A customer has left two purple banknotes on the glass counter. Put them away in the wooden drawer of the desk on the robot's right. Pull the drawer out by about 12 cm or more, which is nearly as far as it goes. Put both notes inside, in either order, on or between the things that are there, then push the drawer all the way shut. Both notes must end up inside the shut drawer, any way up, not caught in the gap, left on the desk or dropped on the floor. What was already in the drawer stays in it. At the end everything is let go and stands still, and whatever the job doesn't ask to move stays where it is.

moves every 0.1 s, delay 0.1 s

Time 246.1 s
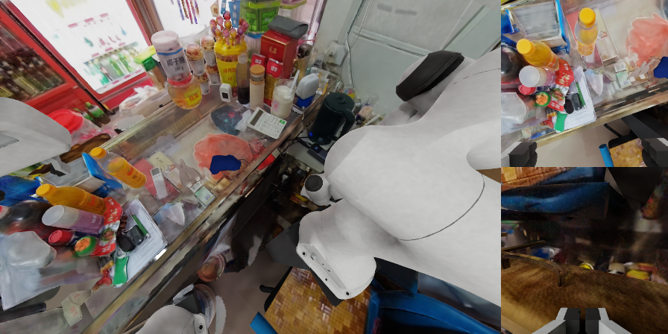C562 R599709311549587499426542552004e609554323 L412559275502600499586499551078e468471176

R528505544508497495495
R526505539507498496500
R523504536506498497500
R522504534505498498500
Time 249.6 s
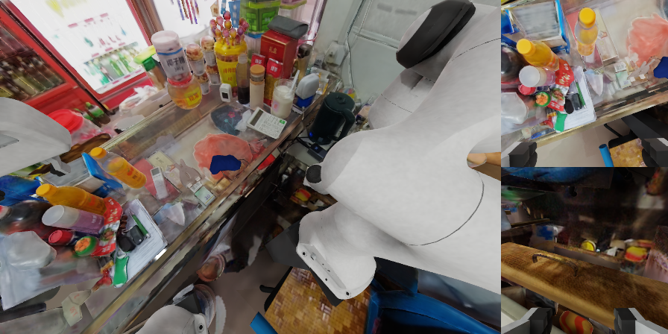C562 R600689322556582510426544551055e599535330 L412559275502600499586499551078e468471176

R491454501502502500514
R493472500502503501500
R495485500501502501500
R495495501501502502500
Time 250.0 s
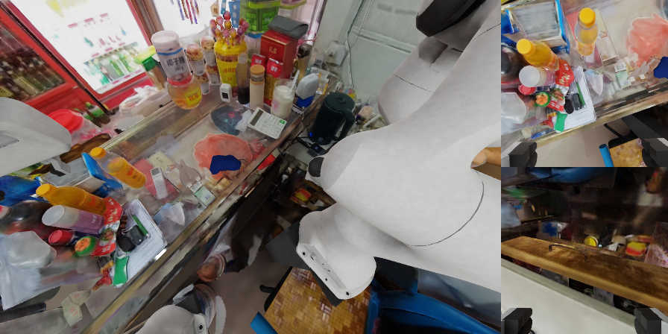C562 R598676322557582512426544551077e596522329 L412559275502600499586499551078e468471176

R496499502501503502500
R496501502501503502500
R496501503501503502500
R496501503
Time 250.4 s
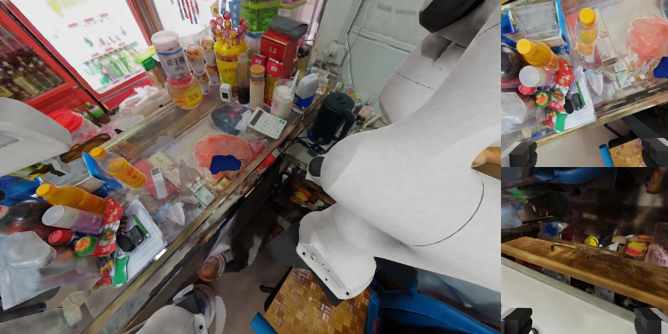C562 R598675322557582511426544552077e595520328 L412559275502600499586499551078e468471176

R498501503
R500501503
R502502502
R503502501
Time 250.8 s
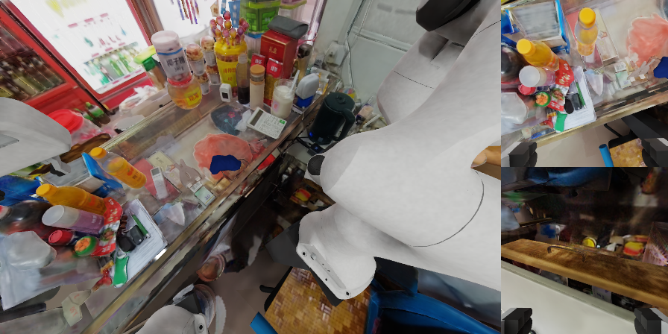C562 R596675323556582511427542553077e594520329 L412559275502600499586499551078e468471176

R503502499
R502502499
R501502499
hold
